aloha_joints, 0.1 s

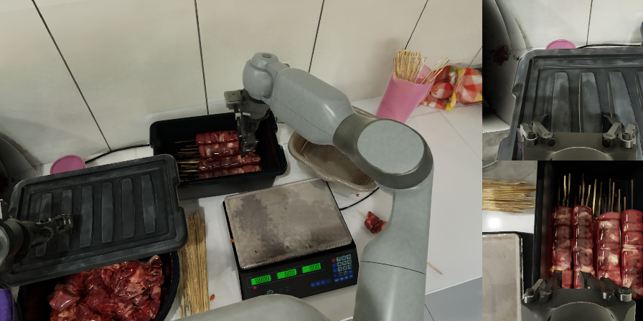R joints 49 61 -97 55 43 -21 -73, 649 -213 175, 6 14 -99, 100 -6 5, 29. L joints 116 19 -89 -117 -139 38 -54, 518 291 240, 59 -2 -81, -4 -100 0, 83. Camera 72 -49 972, 56 -16 -81, -26 -96 0
[2.031, 0.335, -1.545, -2.036, -2.429, 0.655, -0.942, 0.93, 0.848, 1.064, -1.685, 0.967, 0.744, -0.367, -1.275, 0.33]

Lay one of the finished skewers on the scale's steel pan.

[2.031, 0.335, -1.545, -2.036, -2.429, 0.655, -0.942, 0.74, 0.748, 1.214, -1.694, 0.749, 0.779, -0.325, -1.286, 0.59]
